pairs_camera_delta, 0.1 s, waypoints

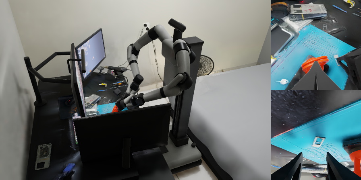R -103 109 1673, -47 64 61, -26 56 -79, 37. L -130 96 1533, -58 9 81, 67 -51 54, 0. Camera 1070, 0 -83 -56

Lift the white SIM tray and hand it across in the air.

R: position x=+0 y=+0 z=-5 rotation rx=-1.1 ry=-0.2 rz=+0.1 grip=+1 | L: position x=+0 y=+0 z=+0 rotation rx=-0.2 ry=+0.3 rz=+0.0
